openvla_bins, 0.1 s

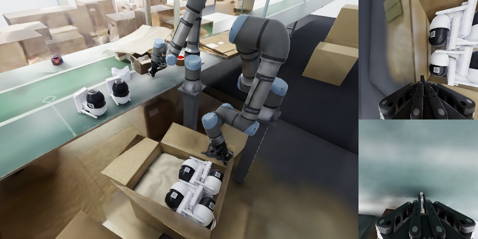R -220 -372 1542, -26 56 78, -65 50 -57, 8. L 259 245 1032, 37 80 47, -82 4 57, 0. Camera 756, 0 -75 -66

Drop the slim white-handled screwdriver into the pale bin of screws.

116 128 111 120 135 135 1 128 128 128 128 128 128 0
